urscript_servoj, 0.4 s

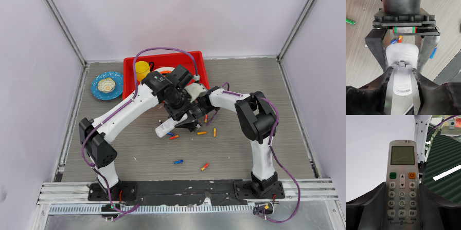R joints 30 119 79 -47 -83 93, 241 38 175, -50 86 -11, -87 -50 0, 47. L joints -47 102 106 -71 5 12, 250 22 212, 19 -34 -92, -87 -50 0, 27. Camera -176 18 947, 50 3 -86, -1 -100 -4
servoj([0.5320, 2.0827, 1.3799, -0.8143, -1.4549, 1.6248]) # right
rq_move(119) # right
servoj([-0.8245, 1.7784, 1.8529, -1.2478, 0.0804, 0.2027]) # left
rq_move(178) # left

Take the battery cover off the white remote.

servoj([0.5320, 2.0826, 1.3799, -0.8153, -1.4695, 1.6248]) # right
rq_move(151) # right
servoj([-0.7868, 1.7988, 2.0863, -1.5023, 0.0693, 0.2297]) # left
rq_move(208) # left
